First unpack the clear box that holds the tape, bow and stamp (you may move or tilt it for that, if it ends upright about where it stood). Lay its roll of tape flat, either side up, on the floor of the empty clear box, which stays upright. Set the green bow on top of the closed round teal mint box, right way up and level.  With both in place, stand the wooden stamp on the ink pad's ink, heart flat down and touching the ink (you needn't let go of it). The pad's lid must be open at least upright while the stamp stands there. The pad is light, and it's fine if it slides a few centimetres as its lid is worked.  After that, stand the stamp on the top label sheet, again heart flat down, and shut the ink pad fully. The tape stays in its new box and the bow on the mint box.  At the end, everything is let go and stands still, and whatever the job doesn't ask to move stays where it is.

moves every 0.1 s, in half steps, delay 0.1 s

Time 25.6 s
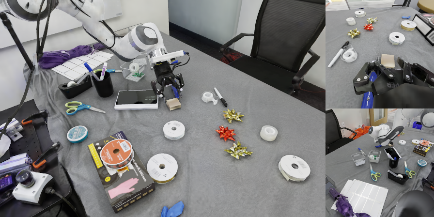C542 R501649422529564429407500463070e397541413

hold
hold
R496500501
R496500499
R496500499
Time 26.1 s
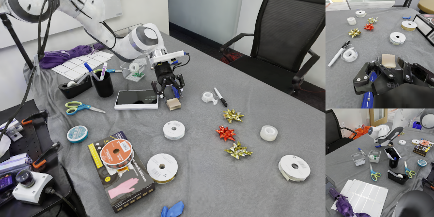C542 R501649422529563428407500462070e397542413

R496476499
R496450499
R496452499
R494460500
R489476497
R485490494
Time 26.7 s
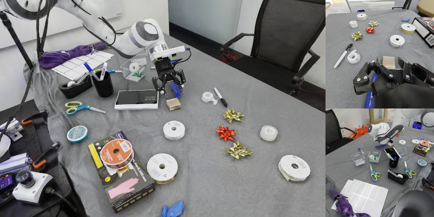C542 R503643423529563428407501463070e397540413

R485496494
R485496494
R485494494
R489494497
R493494498
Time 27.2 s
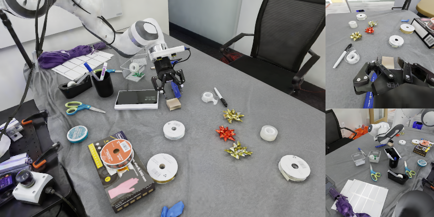C542 R502643422529563428407500463070e397539413

R496498501
hold
R501504504
R503506503
R506506504
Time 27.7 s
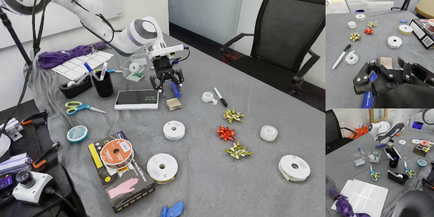C542 R500642421528564428407499463070e396537413

R506506504
R505504503
R504504501
R504504501
R504504499
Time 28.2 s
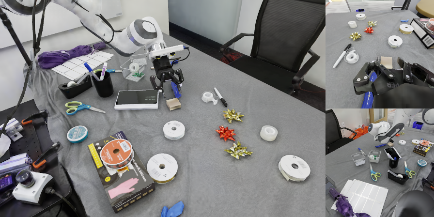C542 R500642422529564429407500463070e396536413

R504504499
R504492499506504500500
R502480499511506501500
R500460500517512501500
R499444503523514501500
R485434513532520502460
R470430525539522502460
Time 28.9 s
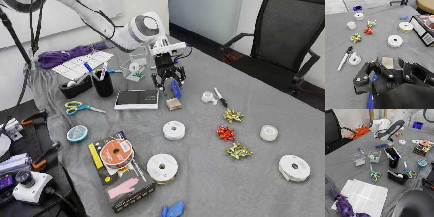C542 R502637423525571434405504469068e396532410

R450446541543526503460
R437460552543526503468
R424478565544526505478
R417490569543526503488
R416496572543528503500
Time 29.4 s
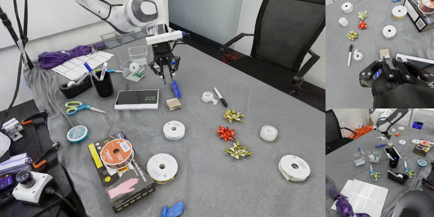C542 R494631434515587453401510487025e395520405

R416496570543528503500
R417494569543528503500
R417492567543528503500
R418492565543528503500
R416490565541526503500
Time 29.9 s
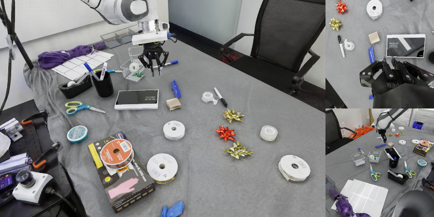C542 R481631451508597478401510508025e391512401

R418490565541526503500
R418490565541526503500
R418492565543528503500
R419492562541528503500
R419492562541526503500
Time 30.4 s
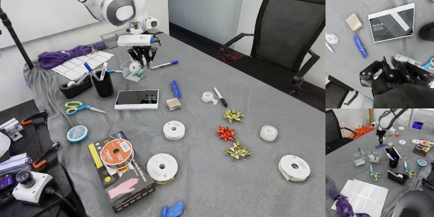C542 R467631467505600505404503528025e387505397

R421490562540526501500
R429490553536524501500
R435492545532522502500
R449492531524516503500
R463492521519512500500
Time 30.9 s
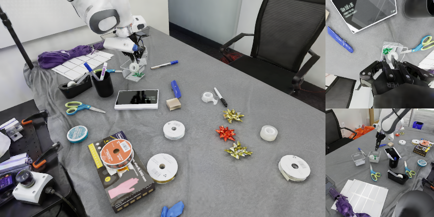C542 R455630480507596529410494542025e385501395

R478494505511506501500
R488494496
R495494491
R499494492
R498494492
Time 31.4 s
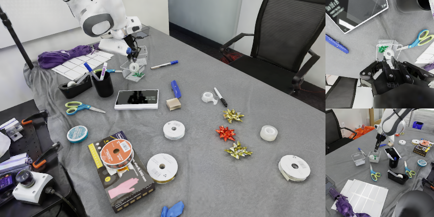C542 R453630482508594533411491546025e384500394

R496496493
R496496495
R496498495
hold
hold
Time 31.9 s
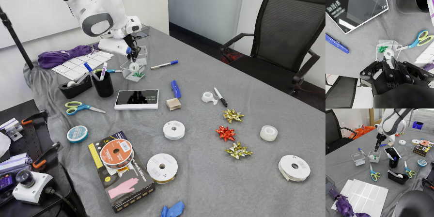C542 R452629481508594533411492545025e384500393

hold
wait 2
R501518508
R502534514
R504552520
R509568527
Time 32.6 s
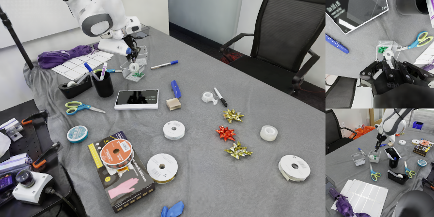C542 R452630481507594533411491544025e384500394

R513574534
R519574540
R522564541
R523556539
R523548537
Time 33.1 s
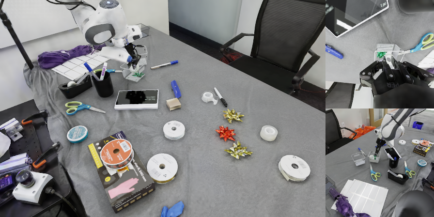C542 R451641483505594532411490545025e388506397

R523544532
R522534529
R521526525
R519520521
R519516519
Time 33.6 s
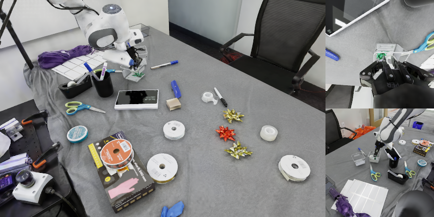C542 R452644485505594533411489545025e390510399

R515516514498500494475
R511514509499500496475
R506508504497502499478
R503502501498502501487
R501500496498502501487
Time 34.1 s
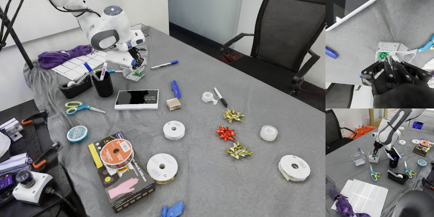C542 R454646487508594533411492544014e391512401

R498500494498502501487
R496500495
R496500495
R496500495
R496500495
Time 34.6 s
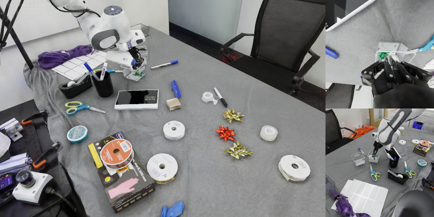C542 R454646487508594532411492545014e391512402

R496486493
R498472492
R497456490
R496440489
R489410487
R484386482
R479368480
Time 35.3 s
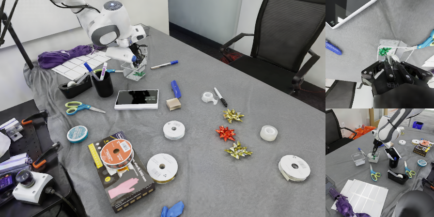C542 R456640488509594533411493545014e389509400

R475358475
R474394473
R474434473
R477472474
R479494480
